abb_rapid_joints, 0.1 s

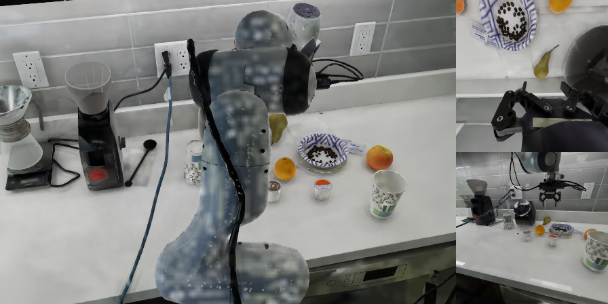R joints -3 31 -14 -93 20 138 -36, 736 -175 154, 30 5 -95, -17 99 -1, 88. Camera -456 9 962, 76 0 -65, 0 -100 0
MoveAbsJ [-3.1,31.0,-13.9,-92.7,19.8,137.9,-36.1], vmax, fine, tool0;
g_MoveTo 88.0;

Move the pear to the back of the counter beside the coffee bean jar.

MoveAbsJ [-3.2,31.2,-13.8,-92.3,20.0,137.9,-36.3], vmax, fine, tool0;
